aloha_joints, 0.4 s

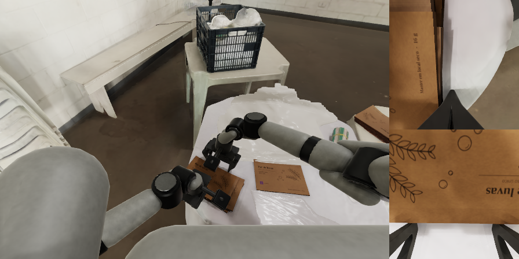R joints -30 20 -48 -78 -49 -23 -78, 475 -28 14, -14 9 -99, 51 86 1, 81. L joints 5 46 -45 -132 -68 20 -79, 347 52 12, 5 -14 -99, -85 51 -12, 0. Torso joints 582. Base. Camera 65 58 630, 70 1 -72, 0 -100 -1
[0.091, 0.810, -0.780, -2.306, -1.186, 0.347, -1.370, 0.00, -0.527, 0.354, -0.843, -1.356, -0.849, -0.395, -1.357, 0.90, 0.582, 0.000, 0.000, 0.000]

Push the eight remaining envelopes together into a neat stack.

[0.057, 0.896, -0.774, -2.388, -1.077, 0.484, -1.366, 0.00, -0.553, 0.449, -0.839, -1.479, -0.766, -0.386, -1.393, 0.70, 0.582, 0.000, 0.000, 0.000]
